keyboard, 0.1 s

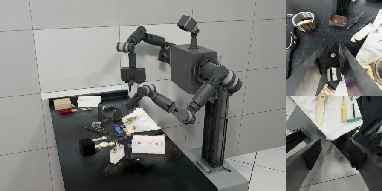R -60 658 1905, 4 99 16, -96 0 27, 50. L -164 781 1688, -52 76 38, 59 0 81, 19. Camera 811, 0 34 94, 100 0 0

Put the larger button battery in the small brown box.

-
